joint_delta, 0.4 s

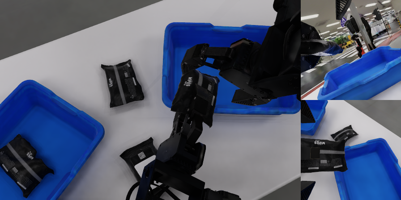R joints -33 -57 44 -128 -140 -14 -73, 450 -155 233, 40 21 -89, -63 -64 -44, 104. L joints -67 16 -126 -104 -39 69 6, 454 -139 197, 75 -64 -14, 19 41 -89, 23. Camera 214 66 810, 39 -18 -90, -42 -91 0

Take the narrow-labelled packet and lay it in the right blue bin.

R508532541556539515537455 L500500500500500500500477
